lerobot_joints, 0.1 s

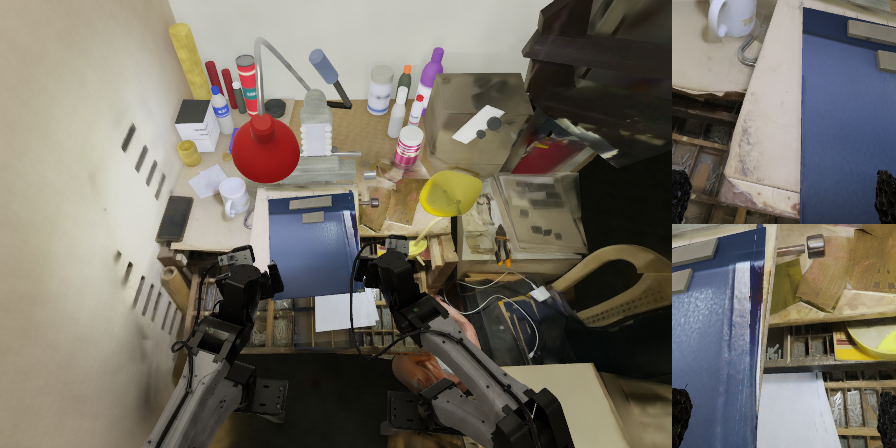R joints 34 65 40 -9 16 25, 316 -74 72, 80 21 -56, 11 -97 -20, 93. L joints -11 36 32 -31 -16 -24, 253 225 77, 82 12 -56, 26 -95 18, 94. Camera -92 11 854, 54 3 -84, 9 -100 2
{"right_j1.pos": 34.4, "right_j2.pos": 65.2, "right_j3.pos": 39.7, "right_j4.pos": -9.4, "right_j5.pos": 15.8, "right_j6.pos": 24.8, "right_grip.pos": 99, "left_j1.pos": -11.3, "left_j2.pos": 36.4, "left_j3.pos": 31.6, "left_j4.pos": -31.0, "left_j5.pos": -16.3, "left_j6.pos": -24.2, "left_grip.pos": 99}

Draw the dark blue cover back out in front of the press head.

{"right_j1.pos": 34.3, "right_j2.pos": 62.3, "right_j3.pos": 41.5, "right_j4.pos": -9.6, "right_j5.pos": 15.7, "right_j6.pos": 23.9, "right_grip.pos": 100, "left_j1.pos": -10.6, "left_j2.pos": 33.8, "left_j3.pos": 34.2, "left_j4.pos": -31.7, "left_j5.pos": -15.6, "left_j6.pos": -23.6, "left_grip.pos": 100}
